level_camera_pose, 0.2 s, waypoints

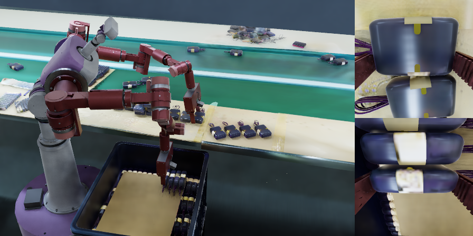R -59 1315 1413, 0 100 1, -20 1 -98, 87. L 98 1153 1704, 16 99 -5, -30 0 -96, 92. Camera 1173, 0 56 83, 100 0 0
R485829603500600501480501402087 L524788676516599495470500404092

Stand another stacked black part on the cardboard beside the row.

R486829603500600501480501402046 L524789676516599495470500404053
